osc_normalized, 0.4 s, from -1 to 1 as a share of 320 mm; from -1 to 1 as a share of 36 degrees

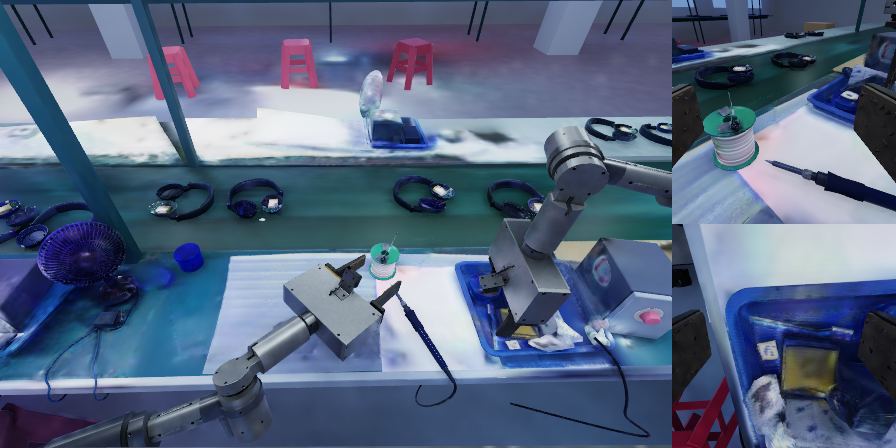R 410 -299 103, 1 0 -100, 100 -6 1, 78. L 459 -76 144, 68 -72 -15, -73 -69 1, 78. Base. Camera 81 0 623, 74 0 -68, 0 -100 0

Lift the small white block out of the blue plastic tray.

[0.000, 0.000, 0.000, 0.000, 0.000, 0.000, -1.00, 0.000, 0.000, 0.000, 0.000, 0.000, 0.000, -1.00, 0.054, -0.027, 0.000]
